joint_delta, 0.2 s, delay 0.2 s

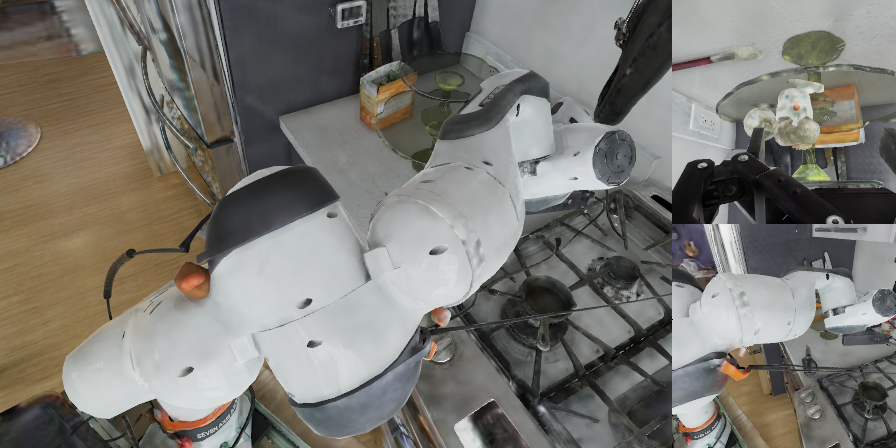R joints 82 -40 -98 -114 16 140 -83, 647 -163 199, 54 57 -62, -72 69 1, 82. Camera -89 -359 779, 52 41 -75, 62 -78 0

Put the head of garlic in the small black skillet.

R572484478527504544517501
